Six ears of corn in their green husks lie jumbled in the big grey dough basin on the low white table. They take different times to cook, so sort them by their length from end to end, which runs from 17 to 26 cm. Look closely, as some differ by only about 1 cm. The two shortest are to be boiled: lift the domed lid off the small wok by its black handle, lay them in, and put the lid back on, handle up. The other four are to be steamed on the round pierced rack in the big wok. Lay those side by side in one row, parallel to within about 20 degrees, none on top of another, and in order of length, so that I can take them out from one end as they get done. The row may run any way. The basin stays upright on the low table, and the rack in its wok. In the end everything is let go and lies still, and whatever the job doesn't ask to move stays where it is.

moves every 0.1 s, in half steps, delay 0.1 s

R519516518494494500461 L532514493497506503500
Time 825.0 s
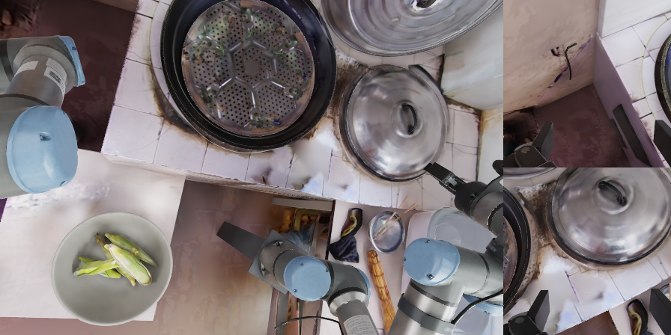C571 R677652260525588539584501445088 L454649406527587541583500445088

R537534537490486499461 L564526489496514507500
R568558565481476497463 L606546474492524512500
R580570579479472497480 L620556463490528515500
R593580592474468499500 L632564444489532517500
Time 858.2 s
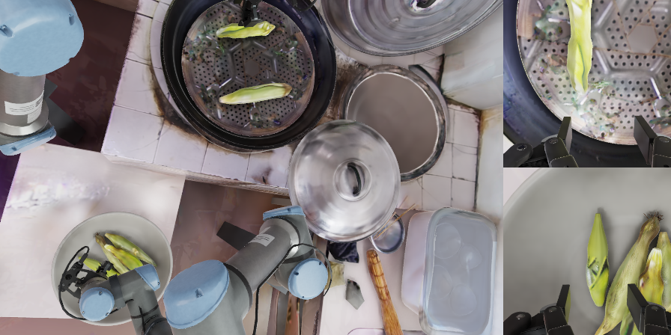C571 R465802179484599495552513584052 L564709374500600500523500403058

R484616507490498505500
R486592498
R488576498
R491554495
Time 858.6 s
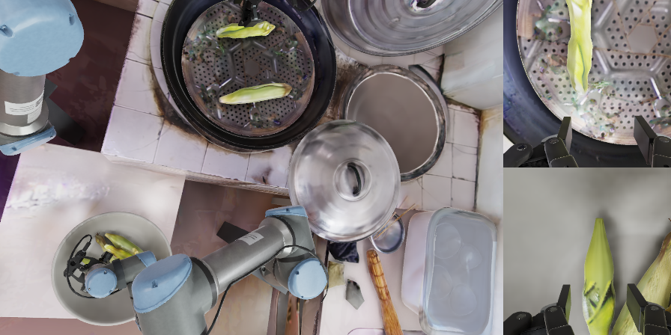C571 R462819179482598491551517584052 L564710374500600500523500403058

R493546496
R494538495
R494540495
R495532496
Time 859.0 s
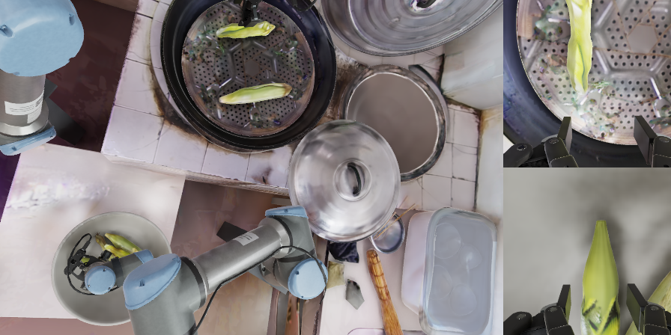C571 R461828179482598491551517584052 L564710374500600500523500403058

R495524496
R498514496
R500512497
R501506498
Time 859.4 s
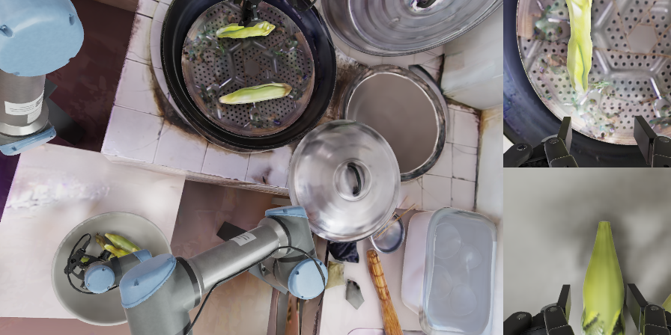C571 R460831178482598491551517584052 L564710374500600500523500403058

hold
hold
hold
R501500498498500499460
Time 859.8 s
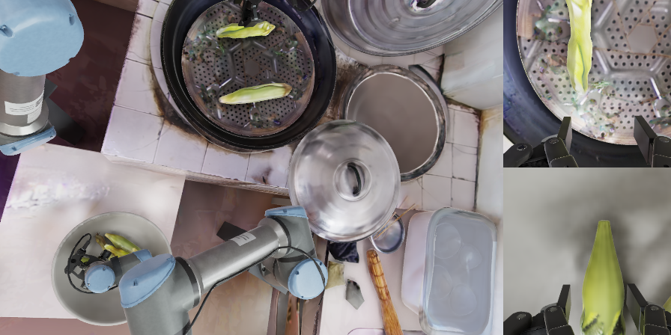C571 R460832178482598491551517584052 L564710374500600500523500403058

R501498498498500499460
R500498500500500500460
R499496502500500500465
R499474502500500500465
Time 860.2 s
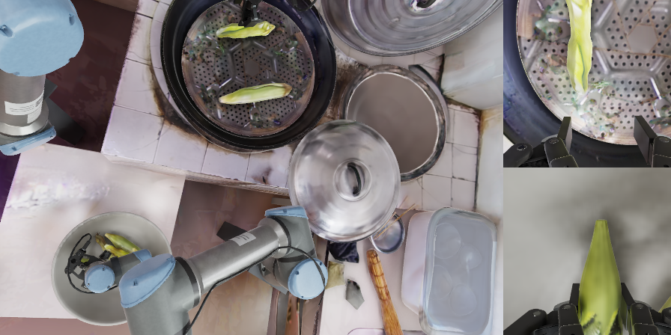C571 R461832178482598491551517584035 L564710374500600500523500403058

R498454499500500500465
R497430500
R499424502
R498398499
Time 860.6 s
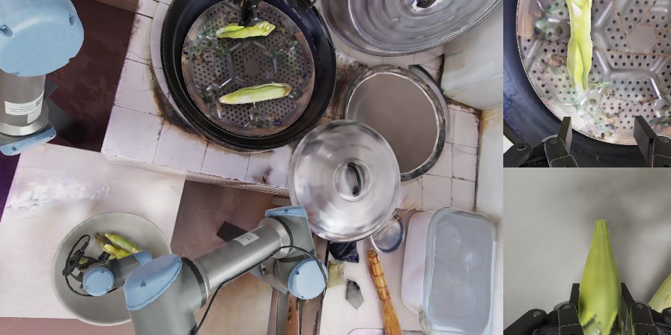C571 R460824178482598491551517584035 L564710374500600500523500403058

R498380499
R505366507
R511368515
R516388521
